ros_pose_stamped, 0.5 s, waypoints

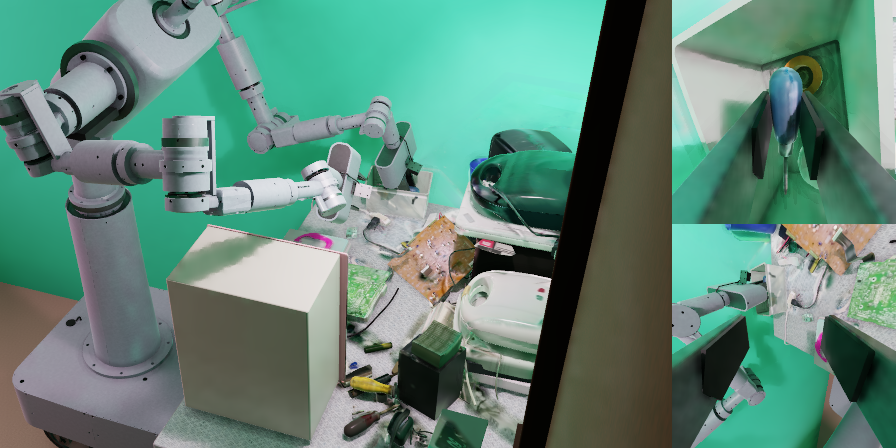R 458 41 265, 0 77 -64, 0 -64 -77, 60. L 486 392 63, 17 32 -93, -9 -94 -33, 21. Camera 944 -1404 1293, -28 76 -59, 94 35 0
right_pose: {position: {x: 0.4576, y: 0.0414, z: 0.2650}, orientation: {x: -0.906, y: 0.001, z: -0.001, w: 0.422}}
right_gripper: {position: 0.0602}
left_pose: {position: {x: 0.4859, y: 0.3917, z: 0.0631}, orientation: {x: -0.981, y: 0.058, z: -0.079, w: 0.166}}
left_gripper: {position: 0.0210}

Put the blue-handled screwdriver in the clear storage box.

right_pose: {position: {x: 0.4603, y: 0.0408, z: 0.2660}, orientation: {x: -0.906, y: 0.002, z: 0.000, w: 0.423}}
left_pose: {position: {x: 0.4871, y: 0.3990, z: 0.0467}, orientation: {x: -0.980, y: 0.056, z: -0.078, w: 0.171}}
left_gripper: {position: 0.0311}
